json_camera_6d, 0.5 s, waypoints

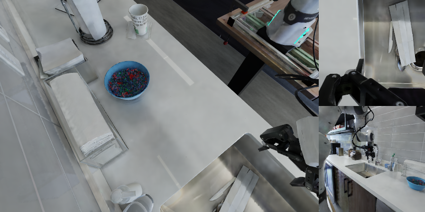R 273 136 374, -3 42 91, 57 75 -33, 87. Camera 739, 0 -45 -90
{"arm": {"position": [0.273, 0.136, 0.374], "rotation": [0.819, -0.508, 0.265, 0.572, 0.750, -0.331], "gripper": 0.087}}

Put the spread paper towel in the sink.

{"arm": {"position": [0.283, 0.137, 0.378], "rotation": [0.809, -0.531, 0.252, 0.588, 0.723, -0.363], "gripper": 0.087}}
